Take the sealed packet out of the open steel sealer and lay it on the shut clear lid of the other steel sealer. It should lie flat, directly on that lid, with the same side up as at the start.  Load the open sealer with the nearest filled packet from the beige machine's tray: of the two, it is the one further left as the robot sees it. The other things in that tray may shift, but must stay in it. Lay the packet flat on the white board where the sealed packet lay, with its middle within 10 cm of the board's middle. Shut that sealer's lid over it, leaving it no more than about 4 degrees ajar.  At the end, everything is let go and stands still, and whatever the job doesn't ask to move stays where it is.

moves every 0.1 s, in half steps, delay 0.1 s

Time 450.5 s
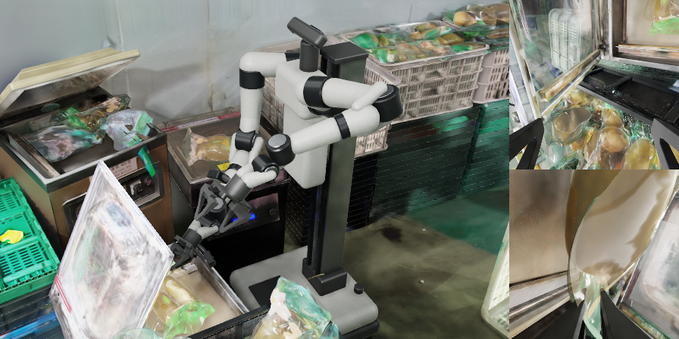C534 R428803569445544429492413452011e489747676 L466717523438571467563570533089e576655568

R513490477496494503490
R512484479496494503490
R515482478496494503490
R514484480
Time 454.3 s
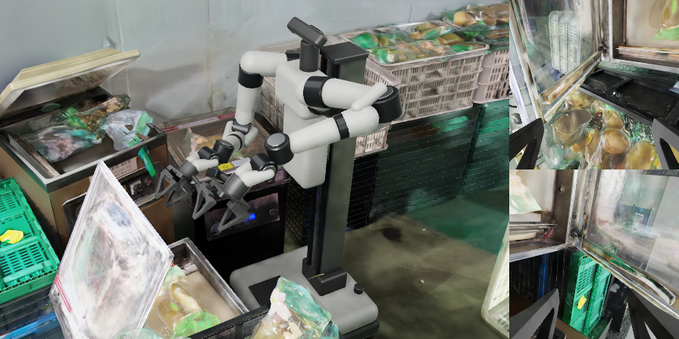C534 R424744585435551444468415459060e483746693 L464716523439572467563569534089e575657566

R442402487503520484516 L445470467507490490500
R439406488505520485511 L437476465510490489500
R440414486505518485516 L436486467511492490500
R440418486503518484512 L434492470511496490500e419568479
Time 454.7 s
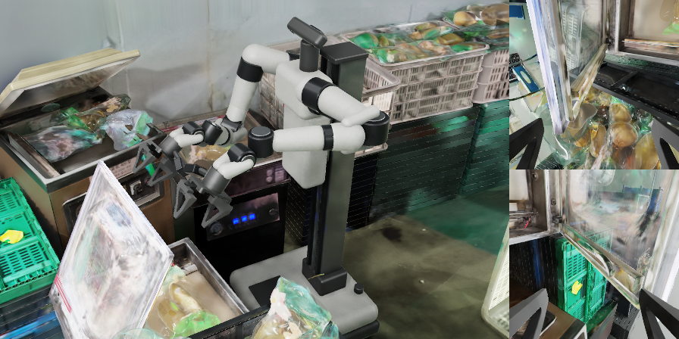C534 R411718581433557452456418464081e474735677 L453708514448578466566562541089e564671559

R440446482506514483509 L439494475508500493500e420542490
R443468475508508484500 L441478480504502495500
R446496474510504485500 L459478489
R450508476509502486500 L473490491
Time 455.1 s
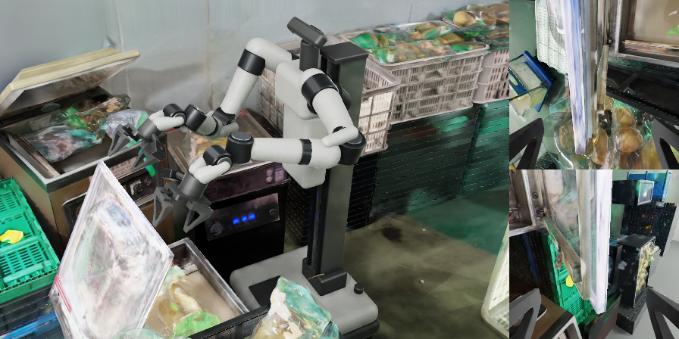C534 R401706577434562457448421467089e469723666 L443708510452582469568557545089e553680557

R465516485507502490500 L491498496
R477520493507502490500 L497498496
R487522500506500492500
R489524508505502494500
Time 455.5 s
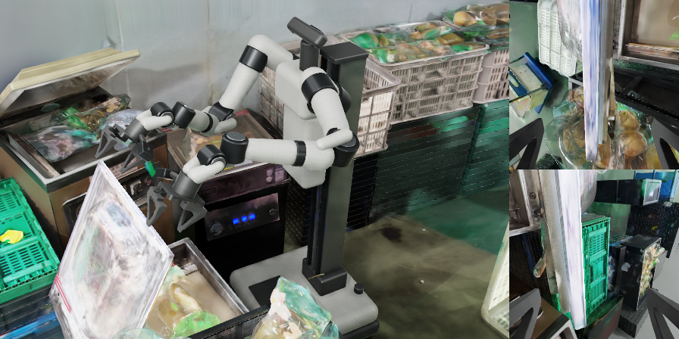C534 R395705572436565459446424465089e467717661 L441707509451582470569557545089e549681557

R493526510505502494500
R493528510505502494500
R493528510505502494500
R493528510505502494500
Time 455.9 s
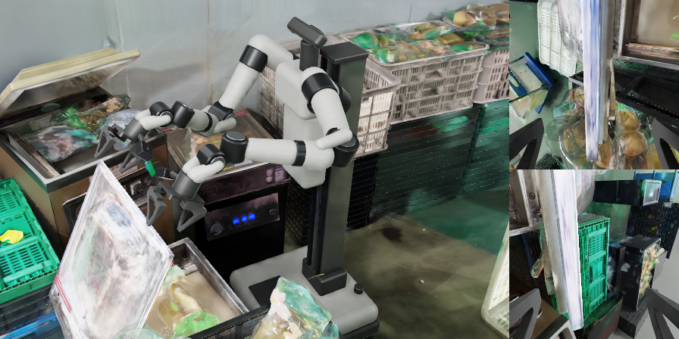C534 R395705572436565459445424465089e467716661 L441707509452582470569557545089e549681557

R496522509503502495500
R497514507
R497510505e494496508
R498508504e495496506
